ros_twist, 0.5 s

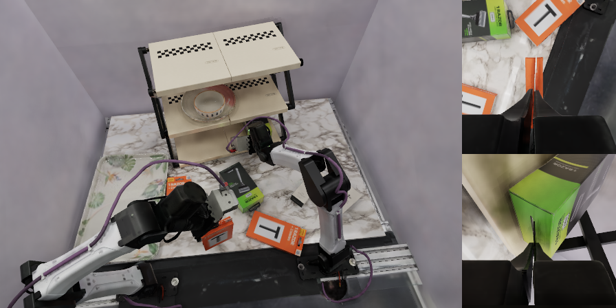R 520 -170 75, 78 1 -63, 63 4 78, 1. L 102 52 260, 23 -67 -70, -94 -34 2, 2. Camera -140 20 962, 55 -4 -83, -10 -99 -2

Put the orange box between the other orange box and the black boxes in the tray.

right_twist: {linear: {x: 0.001, y: -0.001, z: -0.014}, angular: {x: 0.00, y: 0.00, z: 0.00}}
right_gripper: {position: 0.000}
left_twist: {linear: {x: 0.060, y: 0.076, z: 0.027}, angular: {x: -0.09, y: 0.01, z: 0.72}}
left_gripper: {position: 0.000}
